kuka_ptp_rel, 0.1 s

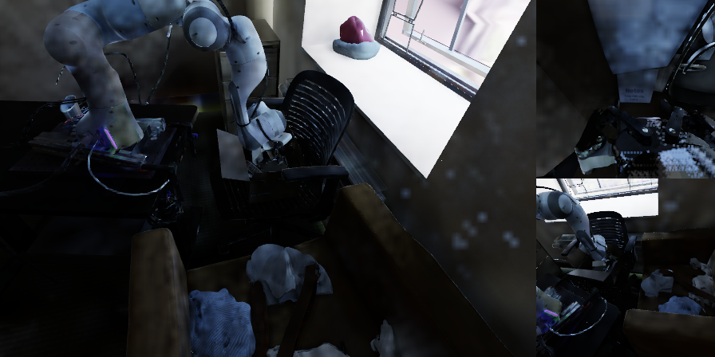R joints 12 73 -1 -90 -110 161 108, 596 111 36, 46 -25 -85, -9 94 -33, 88. Camera 541 -798 868, -3 73 -68, 100 5 0

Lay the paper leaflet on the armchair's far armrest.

PTP_REL {A1 -0.07, A2 0.93, A3 -0.09, A4 1.00, A5 0.09, A6 0.07, A7 -0.12}
